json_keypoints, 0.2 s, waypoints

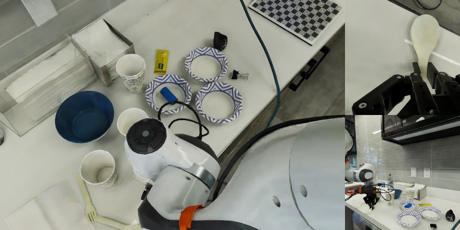R 438 170 14, 0 0 -100, -52 85 0, 13. Camera 277 239 759, 36 -28 -89, -62 -79 0
{"arm": {"points": [437.8, 170.4, 134.2, 446.6, 156.5, 14.2, 429.4, 184.3, 14.2]}}

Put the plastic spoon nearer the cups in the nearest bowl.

{"arm": {"points": [438.0, 161.8, 177.9, 443.1, 153.3, 57.9, 432.7, 170.3, 57.9]}}
